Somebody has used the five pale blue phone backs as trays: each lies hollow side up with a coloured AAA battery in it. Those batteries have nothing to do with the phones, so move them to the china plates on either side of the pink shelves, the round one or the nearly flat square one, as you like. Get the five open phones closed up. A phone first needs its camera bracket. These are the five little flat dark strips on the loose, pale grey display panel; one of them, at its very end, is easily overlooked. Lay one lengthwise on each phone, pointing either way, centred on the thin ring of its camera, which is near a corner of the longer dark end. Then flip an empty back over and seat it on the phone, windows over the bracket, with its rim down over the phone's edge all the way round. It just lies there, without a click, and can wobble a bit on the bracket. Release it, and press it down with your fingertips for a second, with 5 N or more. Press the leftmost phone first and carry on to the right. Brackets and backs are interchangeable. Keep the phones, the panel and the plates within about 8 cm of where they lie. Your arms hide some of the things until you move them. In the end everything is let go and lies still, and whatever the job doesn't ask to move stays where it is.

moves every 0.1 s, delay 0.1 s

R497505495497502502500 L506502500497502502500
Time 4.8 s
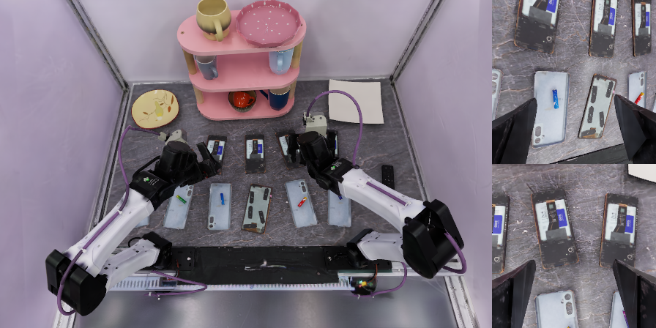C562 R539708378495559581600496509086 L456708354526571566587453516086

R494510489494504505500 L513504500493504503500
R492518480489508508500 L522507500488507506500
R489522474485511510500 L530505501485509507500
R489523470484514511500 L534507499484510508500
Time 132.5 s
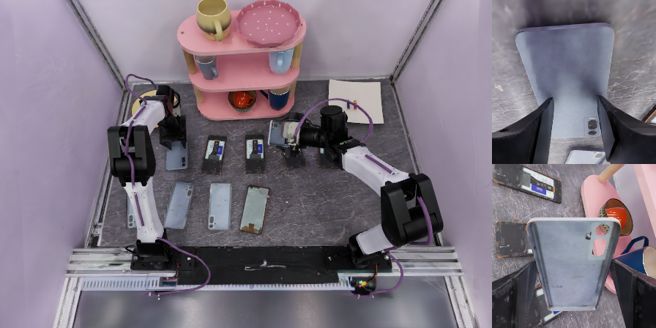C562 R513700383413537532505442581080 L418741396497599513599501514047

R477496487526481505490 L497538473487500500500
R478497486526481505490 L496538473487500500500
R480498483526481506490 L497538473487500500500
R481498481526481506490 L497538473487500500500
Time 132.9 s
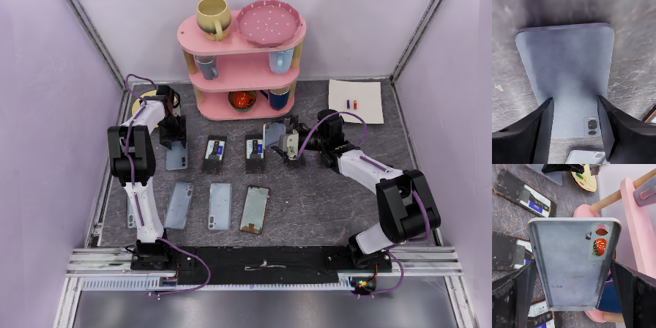C562 R507698380407528525495425566080 L418741396497599513599501514047

R482497479526482506490 L497538473487500500500
R483497477527482506490 L497538473487500500500
R484497475527482506490 L496538473487500500500
R486498473526483506490 L496538473487500500500
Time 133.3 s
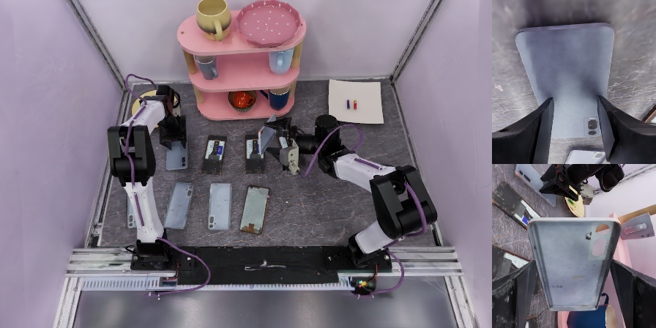C562 R502696376403519516490412546080 L418741396497599513599501514047

R488499471526483507490 L497538473487500500500
R489499469526483507490 L497538473487500500500
R490500468526484507490 L497538473487500500500
R491500468525485506490 L497538473487500500500
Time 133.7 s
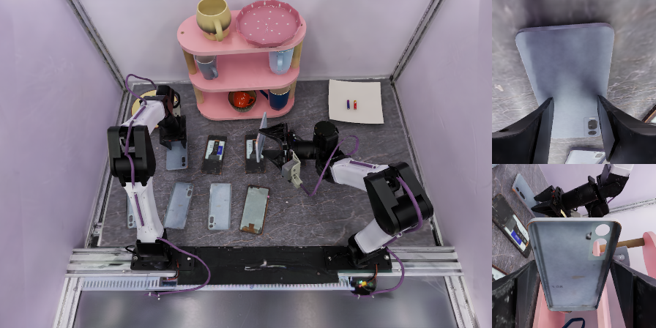C562 R499694369401511505490403523080 L418741396497599513599501514047

R494501474520488505490 L497538473487500500500
R495503477517490505490 L497538473487500500500
R497505480514491504490 L497538473487500500500
R497508481511492503490 L497538473487500500500
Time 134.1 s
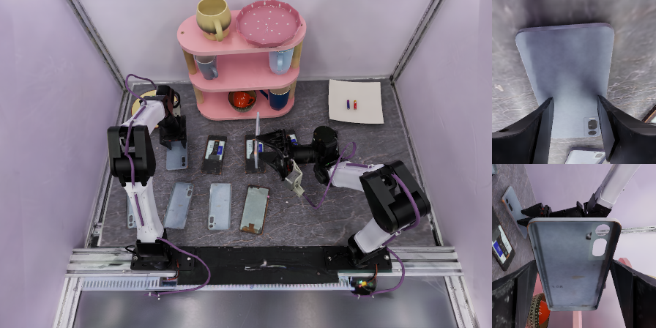C562 R497692364400506497494400504080 L418741396497599513599501514047

R495508484508494502490 L497538473487500500500
R494509488505496501490 L497538473487500500500
R492511490502497500490 L497538473487500500500
R493512492 L496538473487500500500
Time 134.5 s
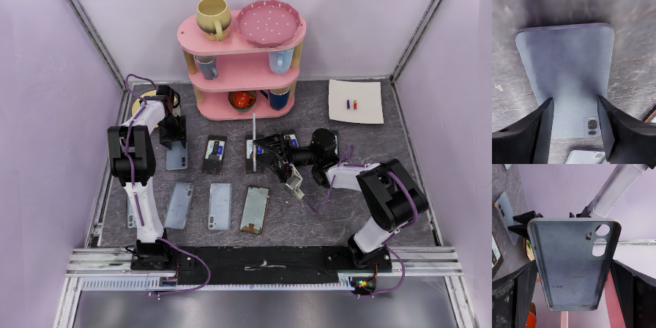C562 R495691361400504493496400496080 L418741396497599513599501514047

R494512495 L497538473487500500500
R494511497 L497538473487500500500
R496510498 L497538473487500500500
R497509499 L497538473487500500500
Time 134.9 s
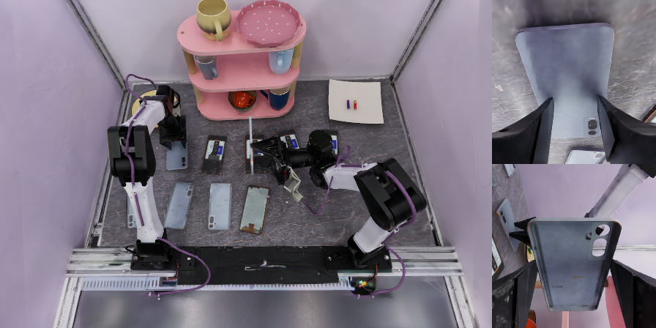C562 R493692359401505490496400496080 L418741396497599513599501514047

R499507501 L497538473487500500500
R499507501 L497538473487500500500
R499507501 L497538473487500500500
R499507501 L497538473487500500500
R500507501 L497538473487500500500
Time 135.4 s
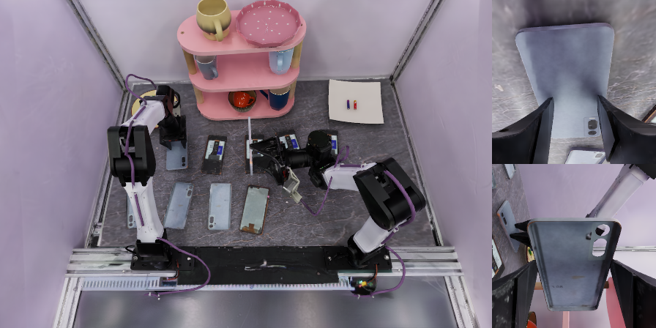C562 R492692359401505490496400496080 L418741396497599513599501514047

R500506500 L497538473487500500500
R501504499 L497538473487500500500
R501504498 L496538473487500500500
R501503498 L497538473487500500500
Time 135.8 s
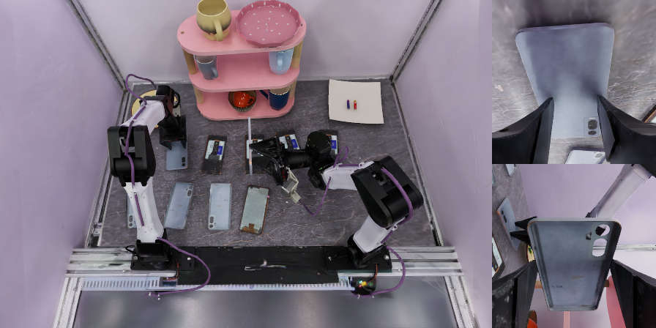C562 R492693359400505491496400496080 L418741396497599513599501514047

R501502499 L497538473487500500500
L497538473487500500500
L497538473487500500500
L497538473487500500500
L497526480490500500500
L497513487494500500500
L497491491498499497500
L498469495501498495500
L504462500506495489500
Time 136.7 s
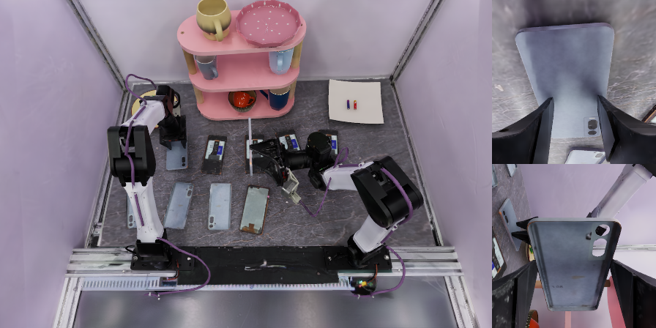C562 R492694359400505491496400496080 L418741395497599512599501514047

L510455507512492484500
L518461514516489481500
L526469519518488479500
L532481521518488477500
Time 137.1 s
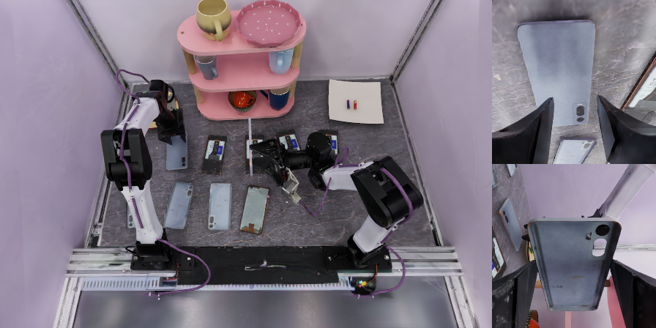C562 R492694359400505491496400496080 L422732398508597523597486522047

L536487523518488476500
L539484525519489475500
L541476528521489474500
L543469527522491473500
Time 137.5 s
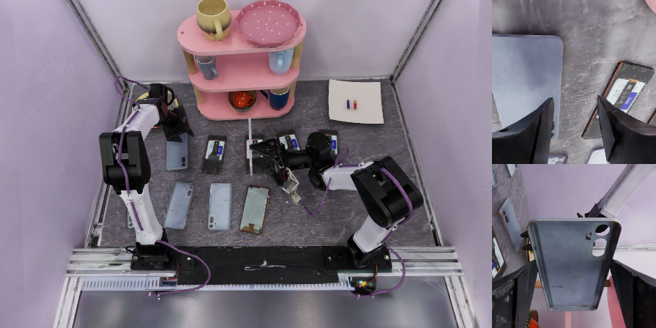C562 R492694359400505491496400496080 L431735402522591536588466532047

L545464526522493472500
L545461521521495471500
L545459518520496470500
L544456511519498470500
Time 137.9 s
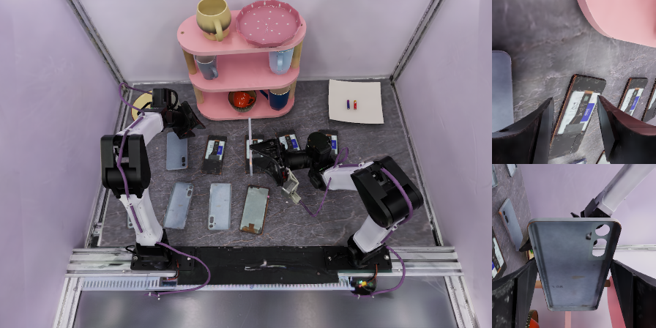C562 R492694359400505491496400496080 L444733407538578550575442533047

L544452507519500469500
L544448501518502469539
L543445496518504468539
L542443488517506468527
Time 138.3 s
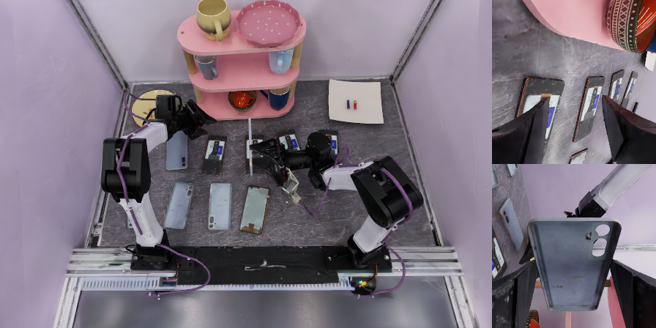C562 R492694359400505491495400496080 L457727408554560558556422529084

L540442481516508468500
L537442474515510470500
L534441470515512472500
L526447473513511477500
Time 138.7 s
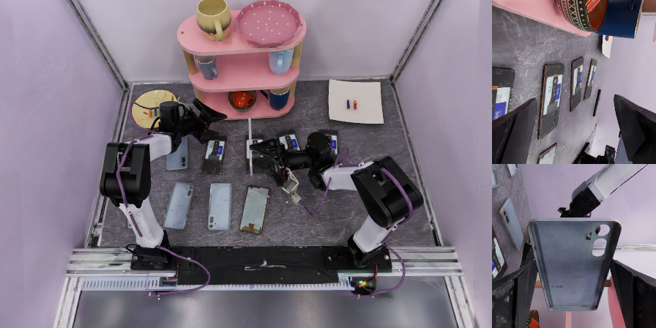C562 R492694359400505491495400496080 L469719402570540559534408522085

L523450469512512479500
L521452464511513480500
L520457460510513482500
L519458455510515483500
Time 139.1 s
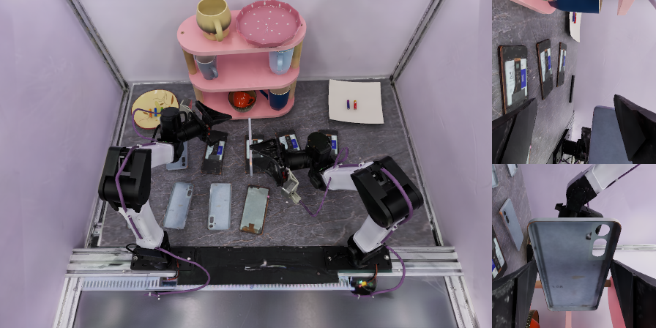C562 R492694359400505491495400496080 L477711395580524554518403516085

L518459452510515484500
L516461451510515484500
L512467460509512488500
L513471465509510491500
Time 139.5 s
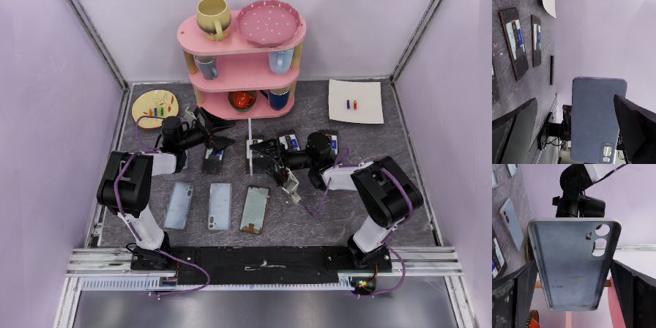C562 R492694359400505491495400496080 L483705384588511545506401513085

L512476470508507493500
L513479470508506495500
L511482473507505496500
L506484480507503497500
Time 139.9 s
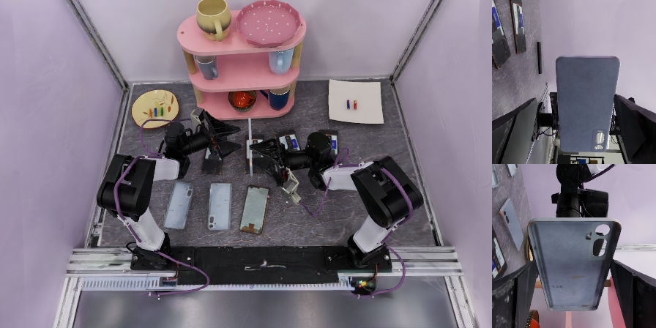C562 R492694359400505491495400496080 L487702377592506540502401511085

L504486485507501497500
L503489487506500498500
L504490488506500498500
L504490488506500499500
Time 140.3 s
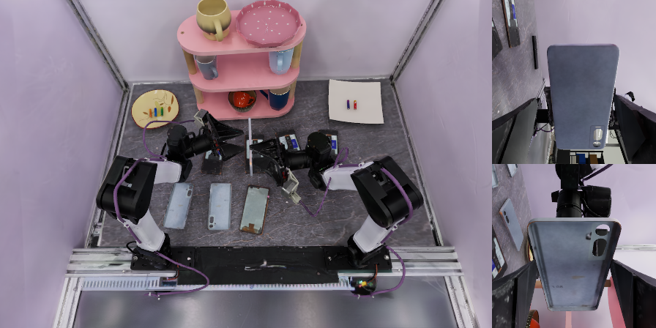C562 R492694359400505491495400496080 L490701374592505538501401511085

L503489490506499499500
L502490490506499499500
L502491490506499499500
L500493491505499499500
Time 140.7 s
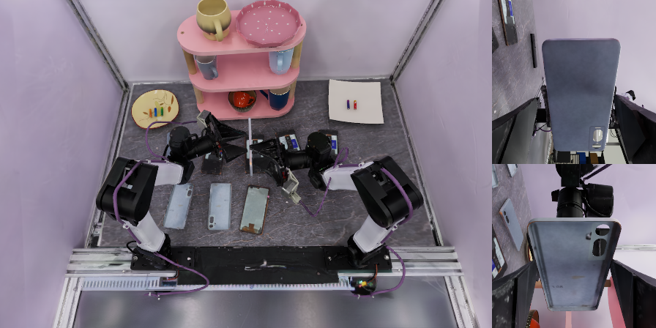C562 R492694359400505491495400496080 L492700373592505538501401510085

L499492493505499499500
L497491494506499499500
L497490494506499499500
L497490494506499499500
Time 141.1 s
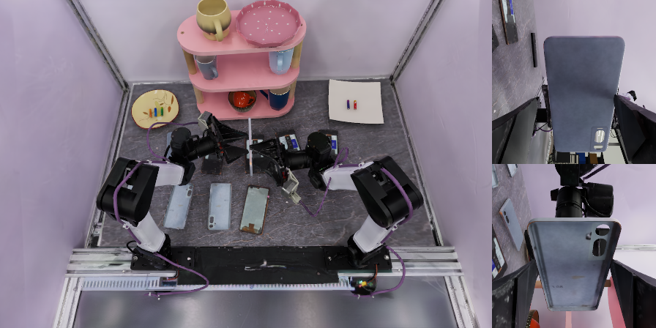C562 R492694359400505491495400496080 L492701372592505538501401511085

L497490494506499499500
L497491495506499499500
L498495497505500499500
hold
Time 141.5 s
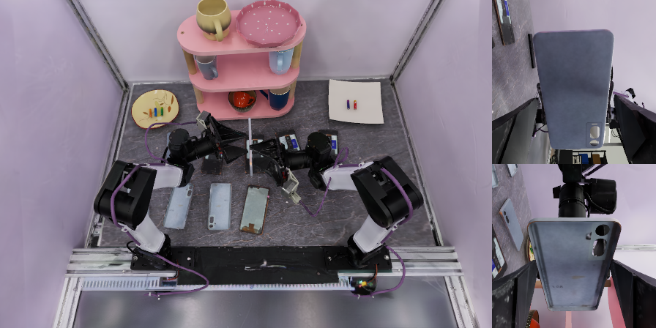C562 R492694359400505491495400496080 L492698371592502539499400506085

hold
L500503501
L500504501
L500504501
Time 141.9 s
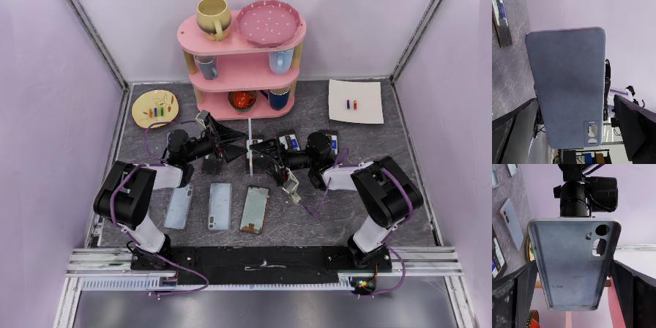C562 R492694359400505491495400496080 L492697371592501539499400504085

L500504501
L500504501
L500504501
L500504500
L500503500
L500502500
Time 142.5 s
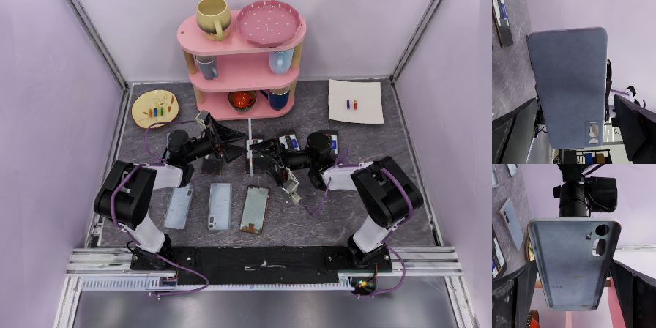C562 R492694359400505491495400496080 L492698371592501539499400504085

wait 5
L502501498501500501500
L504502497503501502500
L506502495502502502500
L507501493502502501500
L506501494
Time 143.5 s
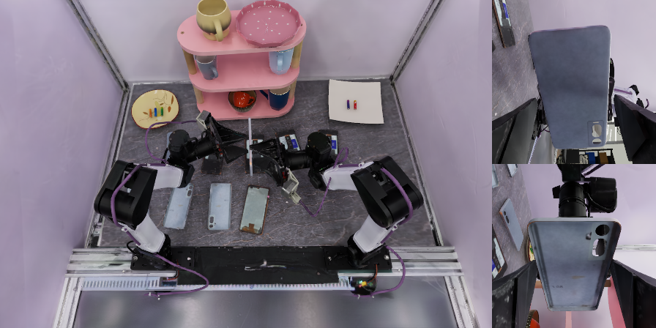C562 R492694359400505491495400496080 L493698370593502538501400503085

L506500494500502500500
L506499495
L507498494501502500500
L508498493
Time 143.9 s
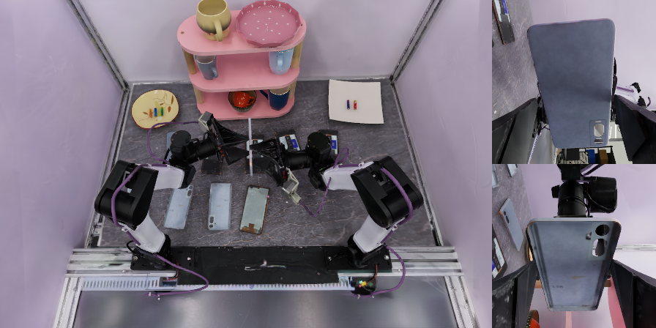C562 R492694359400505491495400496080 L493699369593502537501400503085

L508498493
L507498493501503500500
L507498493501503500500
L507498493501504500500
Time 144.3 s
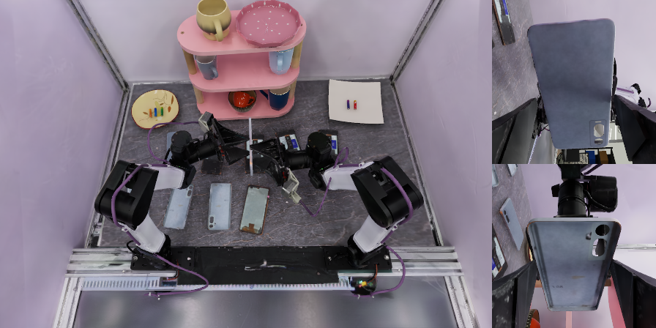C562 R493694359400505492495400496080 L493699370593502537501400503085

L507498493501504500500
L507498493501503500500
L507498493501503500500
L505498494501503500500
L498498502
L495498505
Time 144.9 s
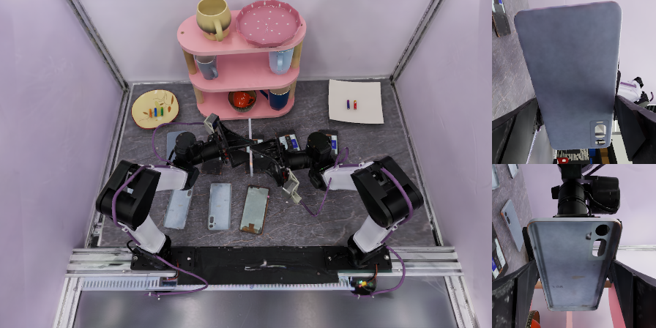C562 R493694359401505491495400496080 L497699366594502533501400502085

L495498504
L496498504
L496498504
L498498504
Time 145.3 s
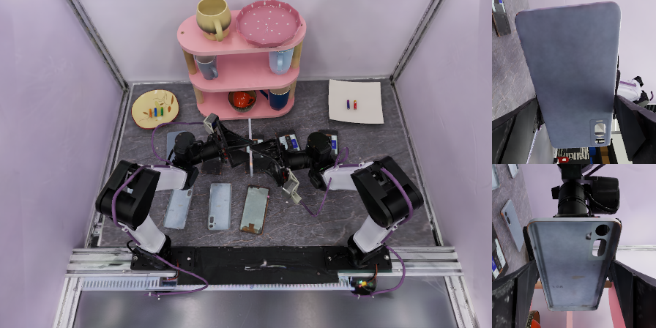C562 R493694359401505491495400497080 L496699366595502533501400502085

L499498503
L500498502
L500498502
L500498502
L500498502
L500498502
L500498502
L500498502
L500499501
hold
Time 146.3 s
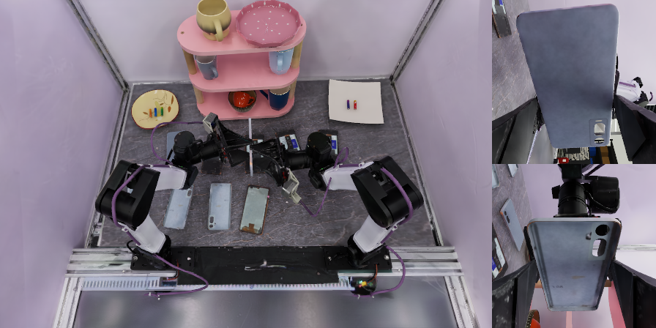C562 R493694359401505491495400496080 L496699367594502533501400502085

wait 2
L500500500500500500482
L500500500500500500482
L500500499500500500487
L500500499499500500488
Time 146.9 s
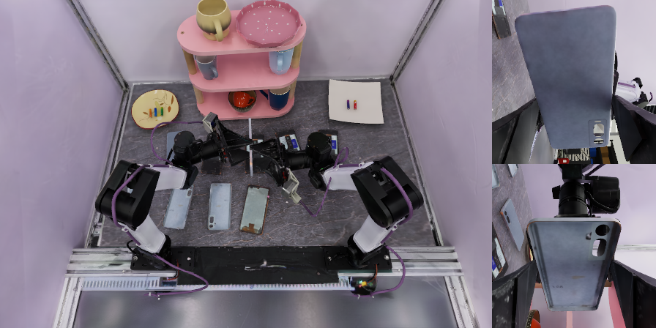C562 R493694359401505491495400497080 L496699367594502533501400502081

L500500499499500500488
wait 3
R500499500501500501514
R499499500501500501506
R500499500501500500505
R500501500
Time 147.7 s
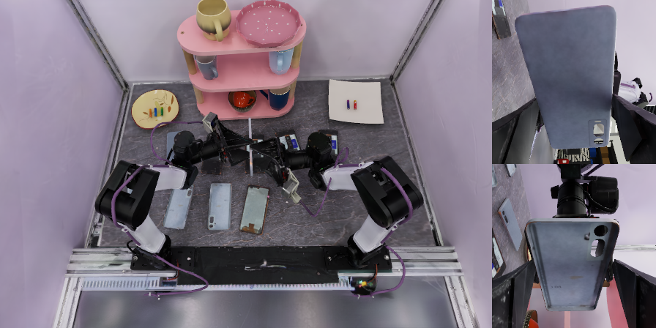C562 R493693359400504491496400495085 L496698367594502533501400502081

R500502500
R500502500
R514502501 L492501499
R528502501 L485501499
R532504503492501499500 L478503504501498502490
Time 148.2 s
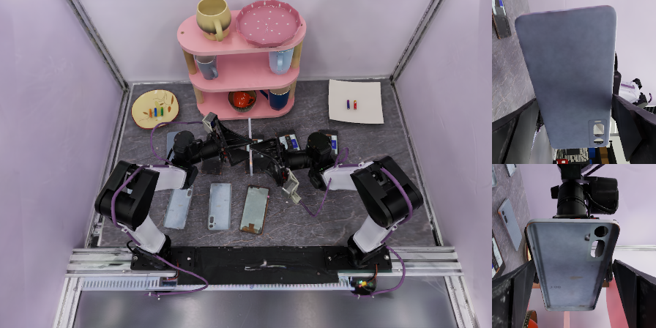C562 R494694360400505492496400495085 L495698368594502535501400503081

R533505504484502498500 L476505507502498503490
R522507502477502497500 L483509511503497506490
R516507501474502497500 L490513514505496509490
R514506502472503497500 L495514516505495511490
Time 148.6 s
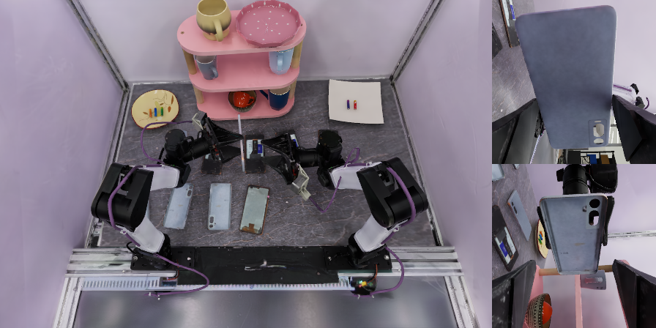C562 R501695363400505496494401509085 L488701372591506540505400504081

R514508503470504497500 L496512521507494512490
R514510503468505497500 L495511524508493513490
R513510504467505498500 L494512525508492514490
R513510503467506498500 L493513524507492515490
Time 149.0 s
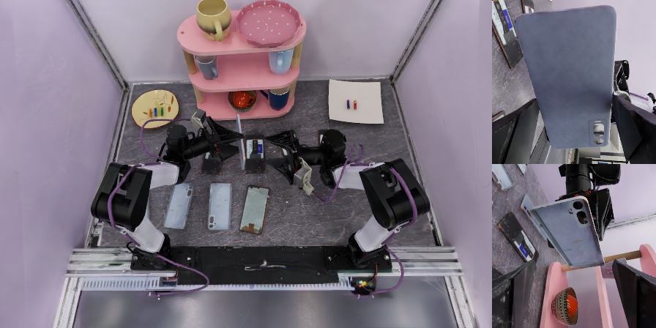C562 R504697364400507497493406534085 L487705377588515545516401501081

R513510504467507499500 L492514522506493515490
R513509505468507499500 L491514521506494516490
R513508506468508499500 L491513520506494516490
R513507506469508500500 L490513519506495516490
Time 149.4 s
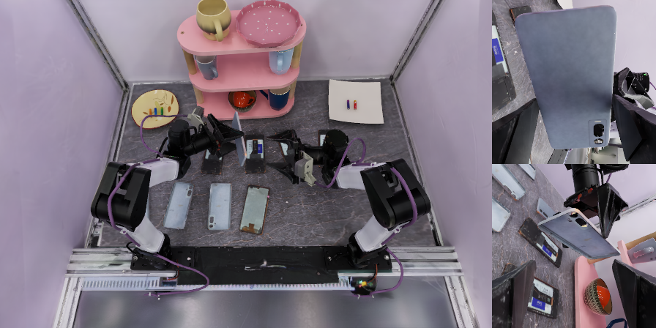C562 R506699365400508499493420560085 L484710382582525551529404500081

R512507506468508500500 L490513518506495516490
R512506505468508501500 L489513516506496516490
R512505505468508501500 L489513515506497517490
R512505505468508502500 L488513514505498517490
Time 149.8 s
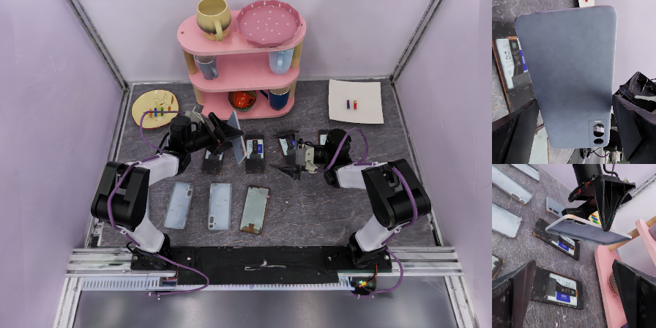C562 R508700366400508503497439579085 L481714386575536555543410500081

R512504504469508502500 L488512513505498517490
R512503504469508503500 L487512512504499517490
R511503504469508503500 L487513511504499517490
R511502504469508504500 L486512510504500517490
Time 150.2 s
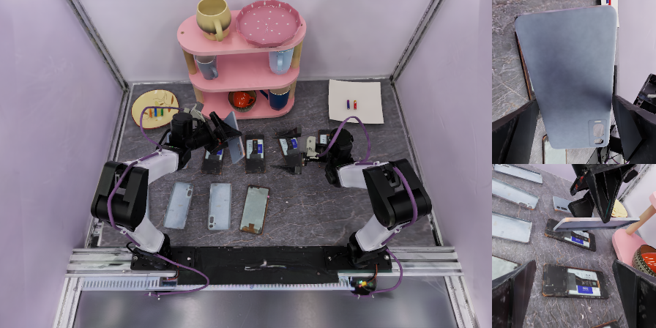C562 R509701367401508506503463593085 L477718388568546557556417499081

R511501504469508504500 L486512509503500517490
R511501504469508505500 L486512508503501517490
R511500504469508505500 L485512507502501517490
R510499504470508506500 L485512506502502517490
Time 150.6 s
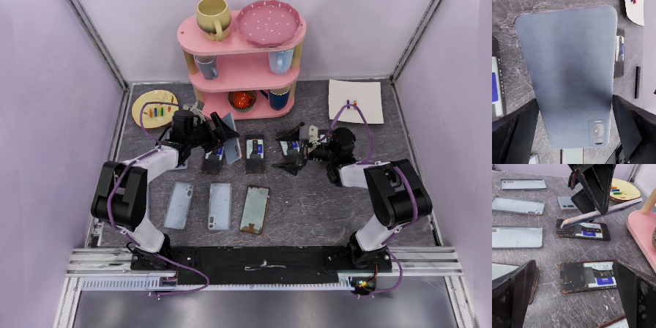C562 R511701368401507510509490599085 L472721390561555558568426499081

R510499504470508506500 L485512504501502517490
R510498505470508506500 L484512504501503517490
R510497505471508507500 L484512503501503517490
R510497505471509507500 L484511502500504517490
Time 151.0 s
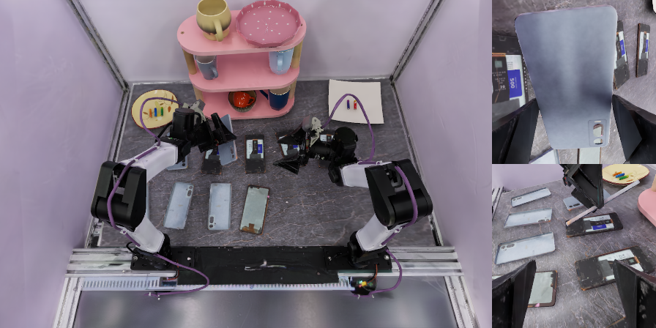C562 R513701369401505514515518597085 L468723390553563557578437498081

R509496506471509508500 L484512502500504517490
R510495506471508508500 L484511501499505517490
R510495506471508509500 L483512500499505517490
R510494506471508509500 L483512498498505517490
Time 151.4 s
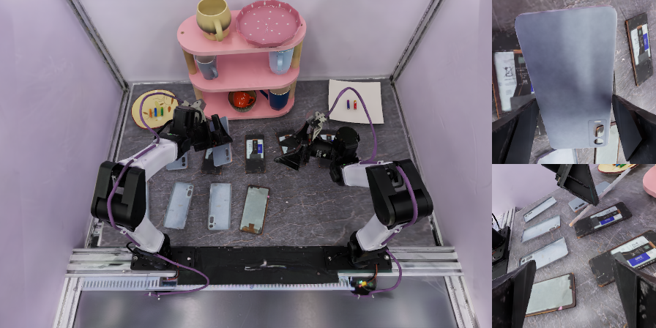C562 R514700370402504519518544588085 L462725389544571555586449496081

R510494507471508509500 L483513498498506517490
R510493508472508510500 L483513497497506517490
R510493508472509510500 L484512497497506517490
R510492509472509511500 L484513496496507516490
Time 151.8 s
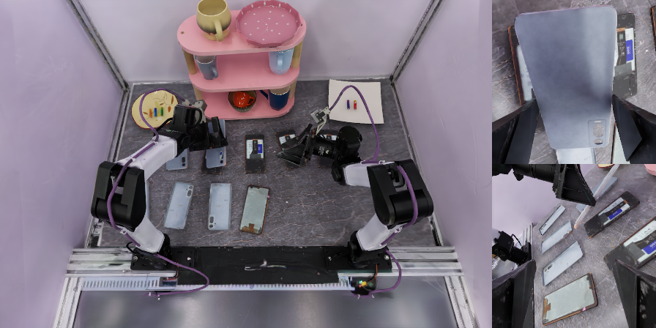C562 R515698372403501524519567572085 L457726388536577552592462493081

R510491509472508511500 L484514495496507516490
R511491510472508512500 L486518496495507516490
R511491510473508512500 L487521496494507515490
R510491511474508512500 L493524500494505513490
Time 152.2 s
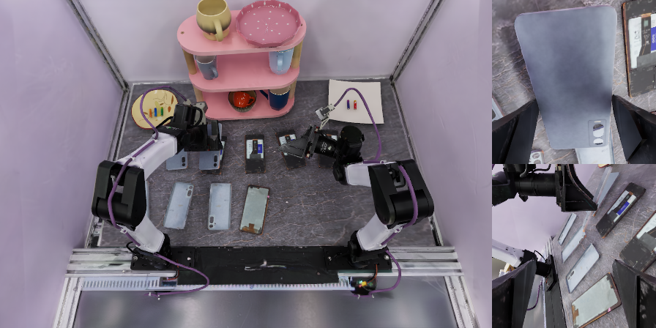C562 R517696374405499530515585551085 L452728387527583548596475490081

R510491510477508511500 L497525501494504510490
R509492510480507510500 L500523503495503507490
R510492510481507510500 L503519503496503505490
R510492510482507510500 L505515504497502504490
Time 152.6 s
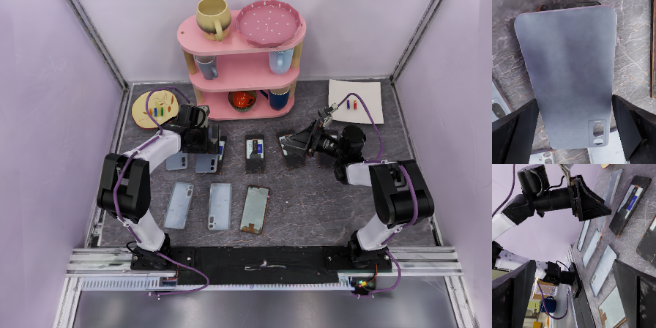C562 R518695376406497535509594532085 L449734386521588543598481491081

R510493510483506509500 L506512504498502504490
R510493510484506509500 L506511504498502504490
R510493510484506509500 L505511504497502503490
R510493510486506508500 L504510503497502502490
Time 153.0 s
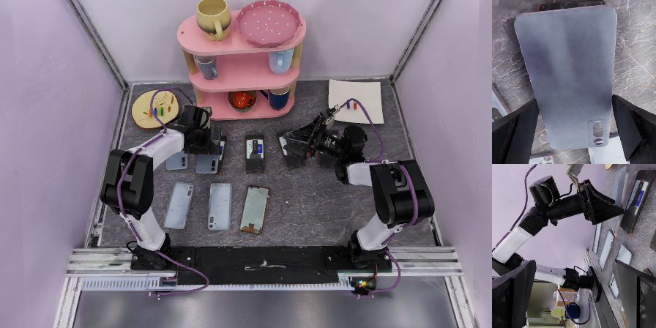C562 R520693377408496539502599516085 L450735387519589542598484490081

R510494509488505507500 L504510503498502502490
R509495508492504505500 L504508501498502502490
R508496507495504504500 L504508501498502502490
R506496506497503502500 L504507501
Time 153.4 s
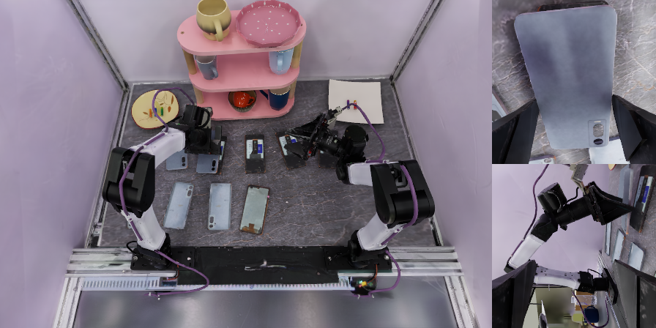C562 R521692379409495542497600506085 L450736387518590541598485491081

R506497505499503501500 L504507501
R506497505 L504506502
R506497505 L505506502
R505497504 L504505501
